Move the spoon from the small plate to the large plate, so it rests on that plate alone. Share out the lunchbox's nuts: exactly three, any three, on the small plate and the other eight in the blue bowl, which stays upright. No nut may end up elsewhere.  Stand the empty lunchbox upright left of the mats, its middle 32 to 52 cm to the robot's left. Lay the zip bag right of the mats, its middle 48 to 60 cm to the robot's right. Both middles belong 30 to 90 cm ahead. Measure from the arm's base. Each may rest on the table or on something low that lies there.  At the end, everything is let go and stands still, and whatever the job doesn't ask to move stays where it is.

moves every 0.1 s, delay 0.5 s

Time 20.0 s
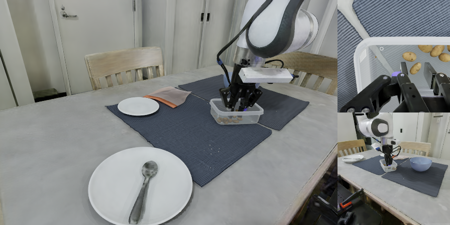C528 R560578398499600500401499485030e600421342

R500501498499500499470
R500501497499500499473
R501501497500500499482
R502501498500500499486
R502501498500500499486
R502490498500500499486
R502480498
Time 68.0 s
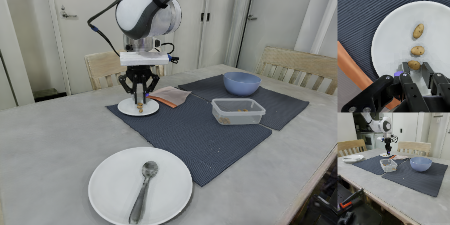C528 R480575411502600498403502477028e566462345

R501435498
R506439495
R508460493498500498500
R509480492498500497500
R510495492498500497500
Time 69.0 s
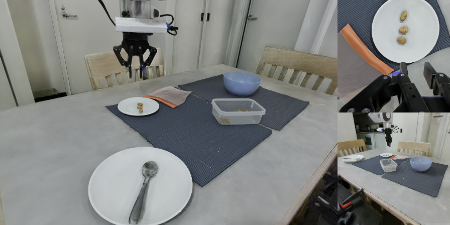C528 R476553415498600501403499477030e569452343

R503496497
R502497497
hold
hold
hold
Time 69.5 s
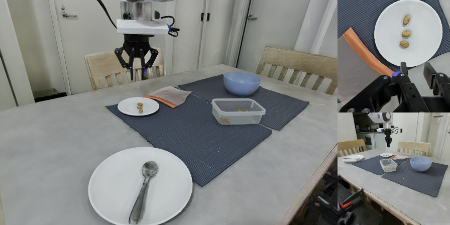C528 R477554413500600500403500477030e569452343

R499502501
R499501502
R499501502
R499501501
R498501501
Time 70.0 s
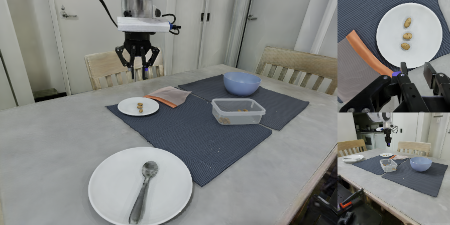C528 R478553412500600500403500477030e570450343

R498501501
R498501501
R498501502
R499501502
R502501502499502500500e500502502
R512503504496505501500e505498505
R527506507492511502500e513491509
R546508510487518504500e522483513
R565508510482525506500e533473516
R579504509479531508500e542463515
R590499505478536509500e550455512
R596495501477540511500e556450507
R599493495478544511500e559447501
R601492490479547512500e561446494
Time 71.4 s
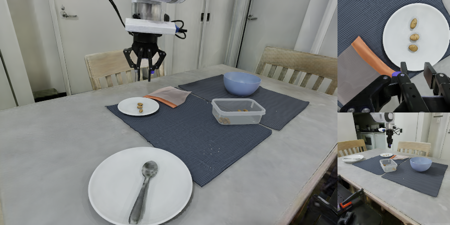C528 R485556415496599490401495490030e573449346

R601491485480549511500e560447487
R598491481482550510500e558449480
R593491478484549508500e553452475
R586491476486547506500e547457471
R576491474487542505500e540462469
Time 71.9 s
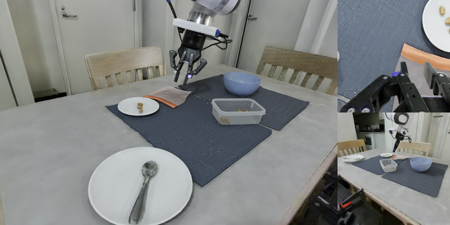C528 R517558420471590466410486541030e591438353

R565492475490536503500e532467470
R551493478492529501500e524473473
R535494484495521500500e515480477
R519495489498512498500e508486483
R510496494500507498500
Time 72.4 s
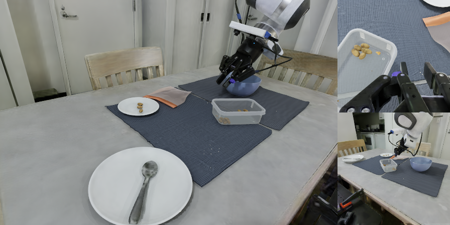C528 R555557416436573476458494591030e612424350

R505497498501504497500
R504497500501503497500
R504498501501503497500
R505498501501503497500
R504498501500503498500
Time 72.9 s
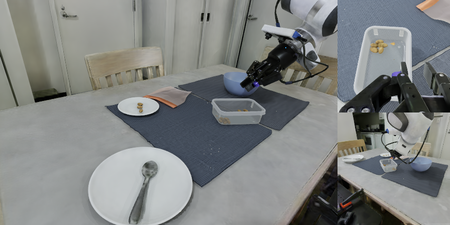C528 R567556411429569486481500598030e619418345

R502498500
hold
hold
hold
hold
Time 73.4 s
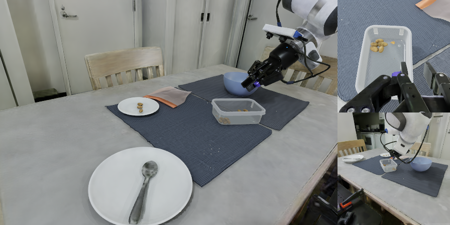C528 R568555411430570488483500599030e619417344

hold
R496509501
R493517501
R491523501500501500500
R491527501
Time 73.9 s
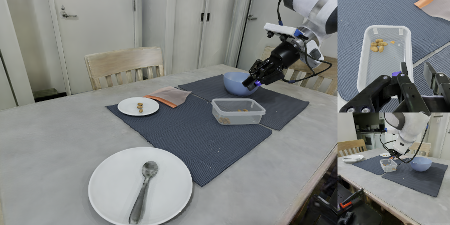C528 R568555411430571489485500599030e619416343

R494524502
R495522503
R496519505
R495518507
R495515507502498501500
R495515508502498501500
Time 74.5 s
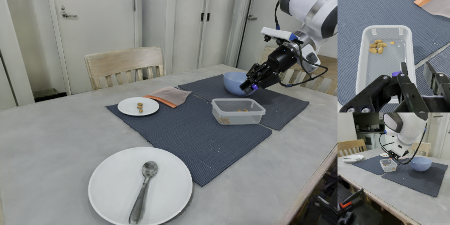C528 R566559410430571490488502599030e619418345

R495515508502498501500
R495517507502498500500
R495517507502498500500
R496515507502498500500
R496512507502497501500
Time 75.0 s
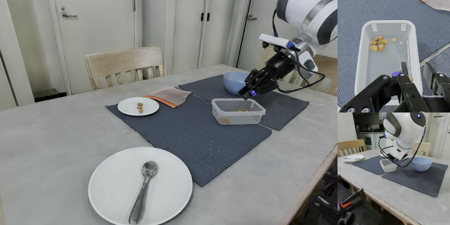C528 R565563409430571490488502599030e618420347

R497509507502497501500
R497508507502498501500
R497507507502498501500
R497507506502498501500
R497507505
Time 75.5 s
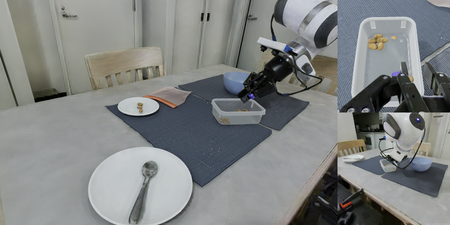C528 R565565409430571490488502599030e617421349

R498506503
R499504502
hold
hold
R501497500
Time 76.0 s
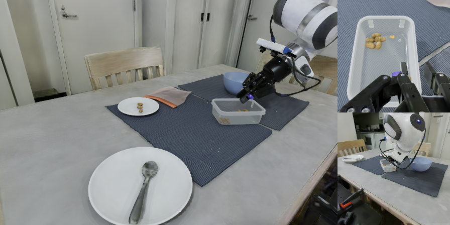C528 R565566410430571490487501599030e617422350

R501497499
R501497498
R500497498
R500497498
R500497498
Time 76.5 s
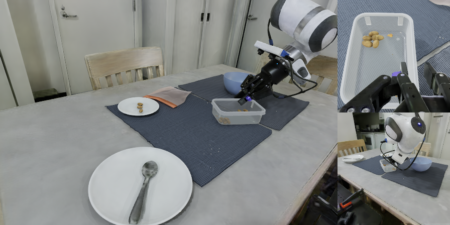C528 R564568411430571490486500599030e617424352

R500497498
R500497498500500500470
R500497498500500500470
R500497498500500500473
R500498498500500500482
R501499497499500500491
R501500497
